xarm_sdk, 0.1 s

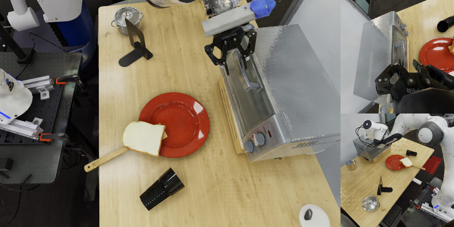R 781 -29 238, 36 -46 -81, -93 -13 -34, 46. Camera 580 -418 747, 1 44 -90, 100 -2 0
arm.set_servo_cartesian([780.6, -28.8, 237.8, -157.0, -28.4, -93.6])
arm.set_gripper_position(443)

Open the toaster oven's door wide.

arm.set_servo_cartesian([768.4, -32.8, 232.3, -154.2, -28.6, -94.9])
